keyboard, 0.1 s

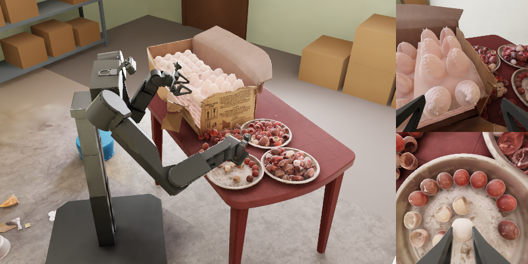R 182 1154 1444, 22 88 41, 75 11 -65, 25. L -48 953 1791, 92 37 13, 14 1 -99, 99. Camera 1217, 0 56 83, 100 0 0

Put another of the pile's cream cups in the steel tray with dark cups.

R> f3 x5
